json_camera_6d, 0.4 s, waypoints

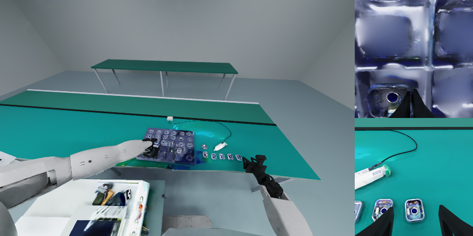R 483 280 681, 10 -35 93, 99 7 -8, 50. L -186 291 778, 2 59 80, 99 8 -9, 4. Base. Camera 785, 0 -72 -70
{"right": {"position": [0.483, 0.280, 0.681], "rotation": [0.037, -0.933, -0.357, 0.994, 0.070, -0.079], "gripper": 0.050}, "left": {"position": [-0.186, 0.291, 0.778], "rotation": [0.115, -0.801, 0.587, 0.993, 0.079, -0.087], "gripper": 0.004}, "base": [0.000, 0.000, 0.000]}

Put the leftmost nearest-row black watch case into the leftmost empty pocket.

{"right": {"position": [0.483, 0.280, 0.681], "rotation": [0.038, -0.933, -0.357, 0.994, 0.070, -0.079], "gripper": 0.051}, "left": {"position": [-0.185, 0.289, 0.786], "rotation": [0.110, -0.813, 0.571, 0.994, 0.075, -0.084], "gripper": 0.019}, "base": [0.000, 0.000, 0.000]}
